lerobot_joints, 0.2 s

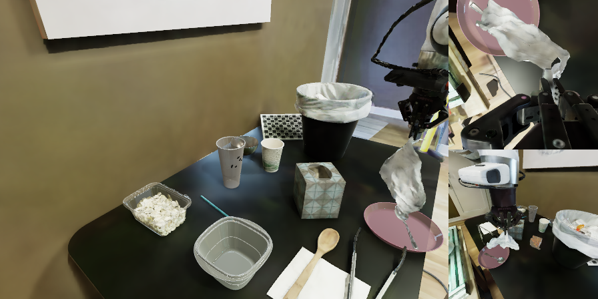R joints -26 -22 -12 -163 -8 139 82, 279 -211 247, -2 1 -100, 91 -40 -2, 8. Camera 209 607 552, 63 -63 -47, -72 -70 -3
{"j1.pos": -26.1, "j2.pos": -22.3, "j3.pos": -12.0, "j4.pos": -162.5, "j5.pos": -8.0, "j6.pos": 139.5, "j7.pos": 81.8, "grip.pos": 10}

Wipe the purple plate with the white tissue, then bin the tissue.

{"j1.pos": -24.0, "j2.pos": -28.5, "j3.pos": -7.0, "j4.pos": -168.8, "j5.pos": -6.2, "j6.pos": 140.3, "j7.pos": 91.5, "grip.pos": 0}
